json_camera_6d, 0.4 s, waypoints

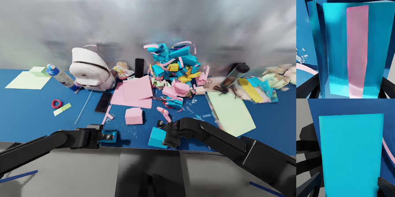R 94 218 516, -44 57 69, 29 -64 71, 69. L -273 210 529, 1 31 95, -3 95 -31, 68. Base. Camera 602, 0 -50 -87
{"right": {"position": [0.094, 0.218, 0.516], "rotation": [-0.851, -0.514, -0.110, 0.293, -0.637, 0.713], "gripper": 0.069}, "left": {"position": [-0.273, 0.210, 0.529], "rotation": [0.999, 0.027, -0.022, -0.032, 0.950, -0.311], "gripper": 0.068}, "base": [0.000, 0.000, 0.000]}

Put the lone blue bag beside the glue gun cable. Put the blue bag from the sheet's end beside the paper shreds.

{"right": {"position": [0.092, 0.222, 0.519], "rotation": [-0.853, -0.511, -0.106, 0.292, -0.636, 0.714], "gripper": 0.067}, "left": {"position": [-0.272, 0.213, 0.530], "rotation": [0.999, 0.027, -0.023, -0.033, 0.949, -0.315], "gripper": 0.066}, "base": [0.000, 0.000, 0.000]}
